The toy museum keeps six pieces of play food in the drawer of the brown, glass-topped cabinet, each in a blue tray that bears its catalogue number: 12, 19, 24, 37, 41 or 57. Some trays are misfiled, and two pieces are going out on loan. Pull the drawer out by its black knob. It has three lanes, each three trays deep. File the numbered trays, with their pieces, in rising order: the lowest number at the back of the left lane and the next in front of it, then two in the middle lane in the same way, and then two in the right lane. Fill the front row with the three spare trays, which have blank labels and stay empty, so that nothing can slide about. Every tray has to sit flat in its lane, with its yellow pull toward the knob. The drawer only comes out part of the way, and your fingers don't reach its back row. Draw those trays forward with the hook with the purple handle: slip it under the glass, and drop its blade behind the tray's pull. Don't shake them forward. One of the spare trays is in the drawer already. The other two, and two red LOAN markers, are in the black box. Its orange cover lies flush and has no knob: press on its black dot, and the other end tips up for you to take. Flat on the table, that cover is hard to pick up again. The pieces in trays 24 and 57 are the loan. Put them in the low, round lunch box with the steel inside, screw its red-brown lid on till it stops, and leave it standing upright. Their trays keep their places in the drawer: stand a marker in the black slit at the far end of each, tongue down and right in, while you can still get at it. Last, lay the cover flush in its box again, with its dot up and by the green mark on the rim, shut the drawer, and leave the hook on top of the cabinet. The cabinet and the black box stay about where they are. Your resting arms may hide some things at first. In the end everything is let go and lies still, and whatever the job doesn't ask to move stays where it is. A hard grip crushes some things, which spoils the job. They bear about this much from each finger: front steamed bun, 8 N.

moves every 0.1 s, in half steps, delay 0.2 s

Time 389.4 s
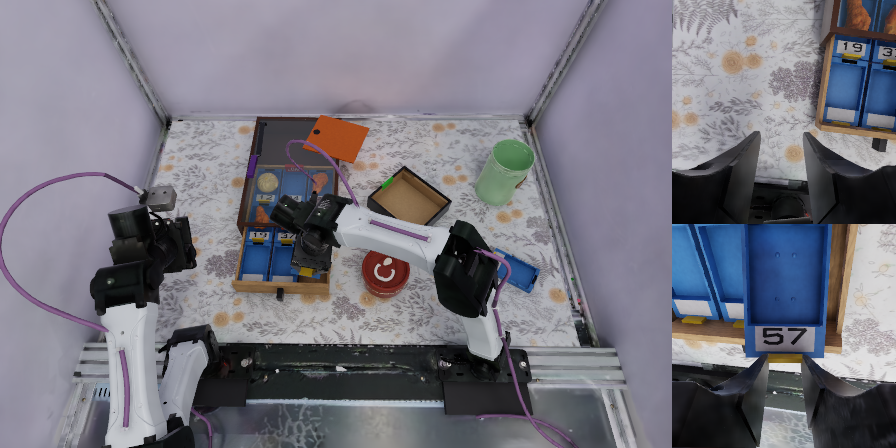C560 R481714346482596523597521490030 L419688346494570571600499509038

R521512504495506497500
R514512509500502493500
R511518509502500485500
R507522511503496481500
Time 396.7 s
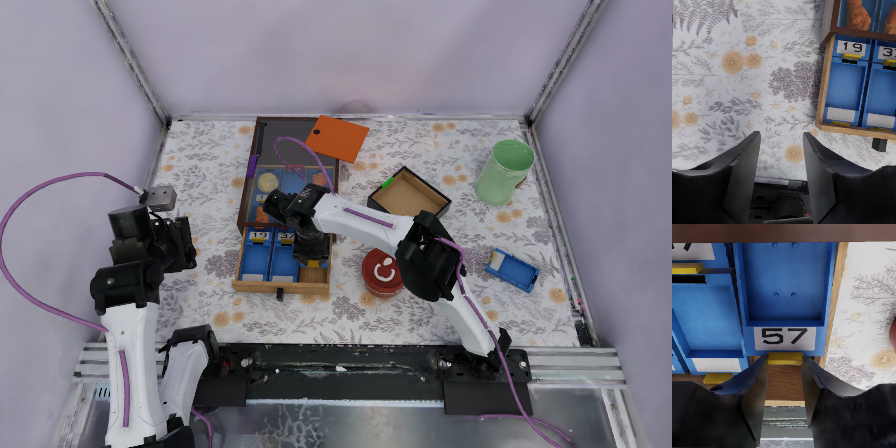C560 R483725356500598520600501497031 L419688346494570571600499509038

R490514482505498503500
R488512466505498503500
R487514449504500500500
R487520449
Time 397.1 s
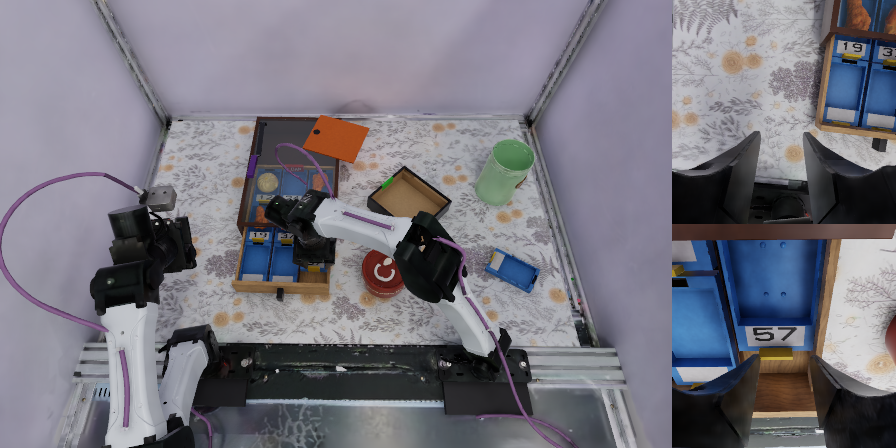C560 R485728355502597522600498497046 L419688346494570571600499509038

R487526456
R492514483501500503464
R494506498502502504464
R494500501502502504473
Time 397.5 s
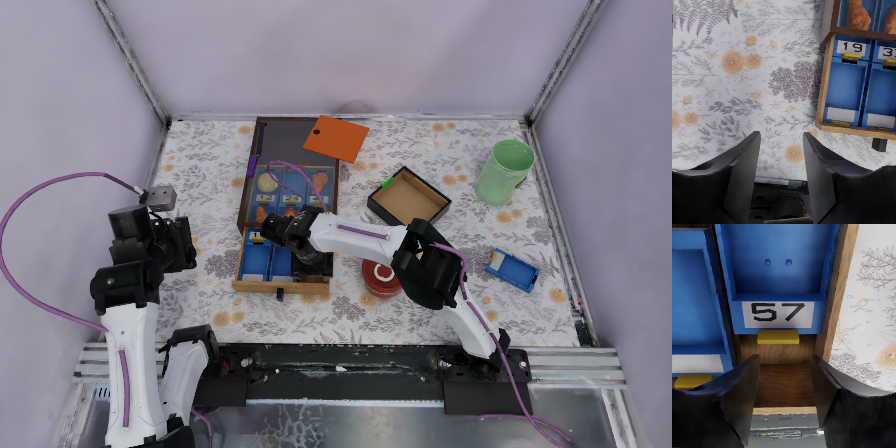C560 R484731348504597523600496499042 L419688346494570571600499509038

R494498501
hold
hold
hold
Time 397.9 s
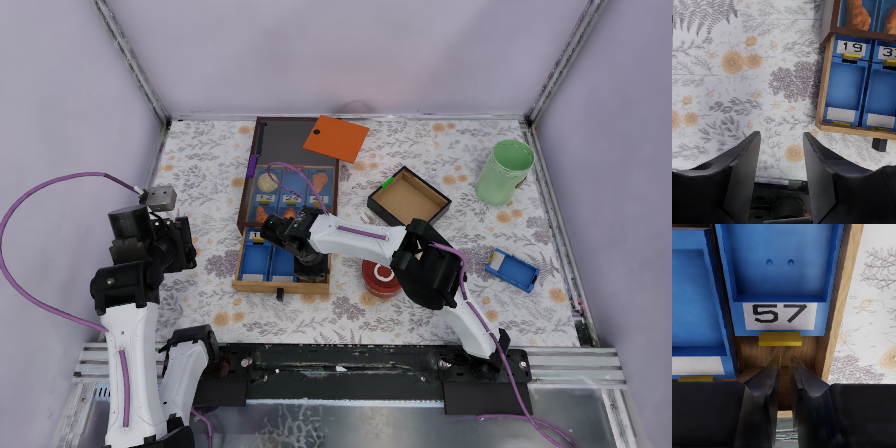C560 R484732348503597523600497498010 L419688346494570571600499509038

R500494512508502503500
R499490521515500502500
R499484532525500502500
R498476541529500502500
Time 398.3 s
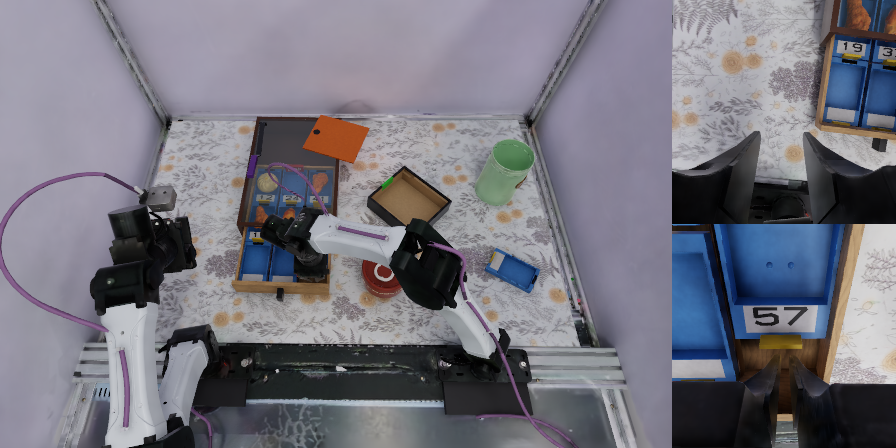C560 R484733349503597525600497497010 L419688346494570571600499509038

R494472558531498503500
R494470570530498505500
R495474561524498503500
R496476559522496502500
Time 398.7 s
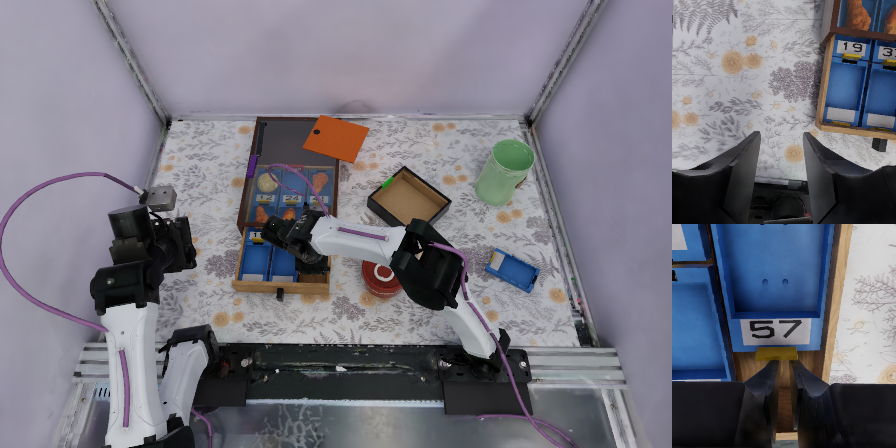C560 R484733354505594535600497496010 L419688346494570571600499509038

R499478558519496503500
R495480556518494502500
R496482552516494501500
R494484539512494500500
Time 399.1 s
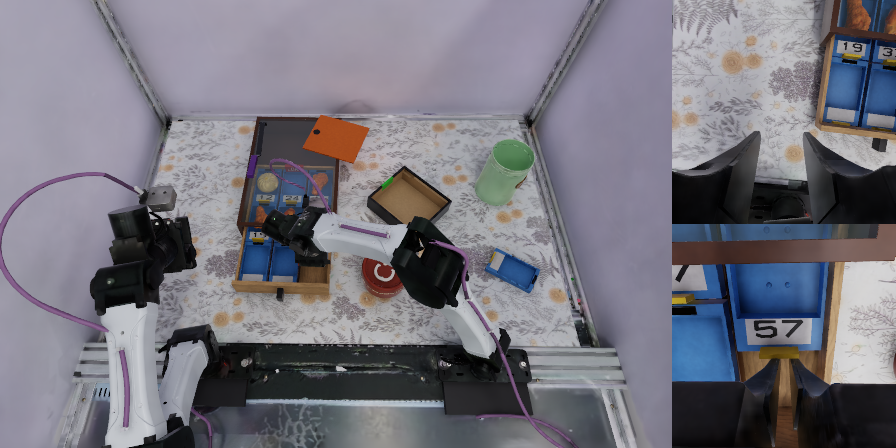C560 R484732360504591542600498496010 L419688346494570571600499509038

R492488535512494500500
R490490534509494501500
R491492537509496501500
R493496538509496501500
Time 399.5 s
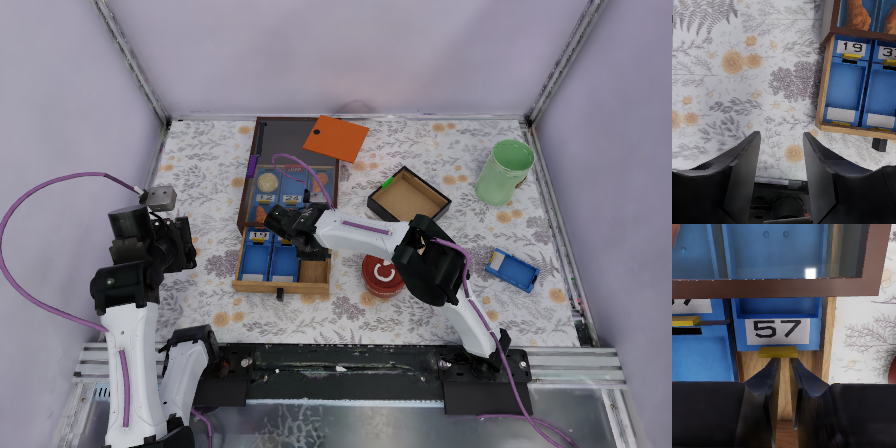C560 R485731364504589546600498496010 L419688346494570571600499509038

R490498539509496501500
R490498534509496501500
R490500527507496500500
R491500522506496499500
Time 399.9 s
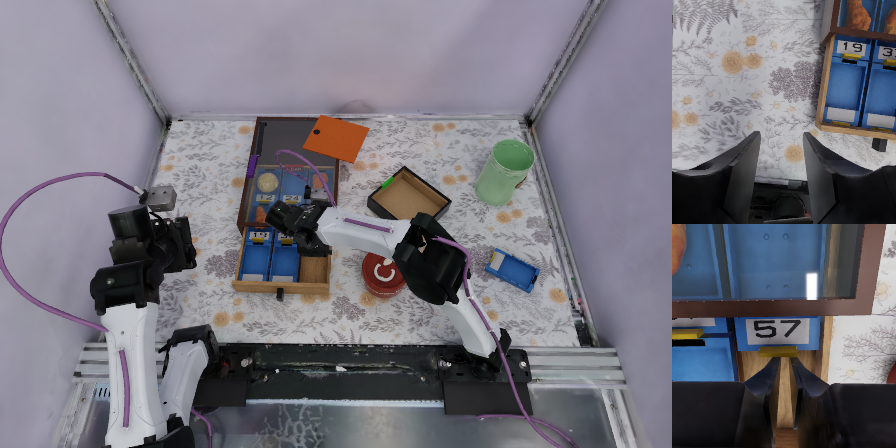C560 R485731367503588547600499496010 L419688346494570571600499509038

R491502518506496499500
R491502518504496498500
R491502518504496498500
R492502516
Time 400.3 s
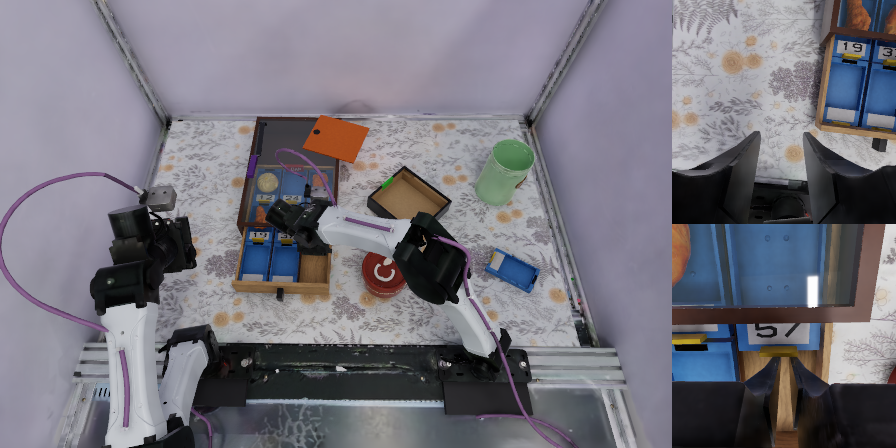C560 R485731368503587549600499496010 L419688346494570571600499509038

R496500510
R500498504
hold
hold
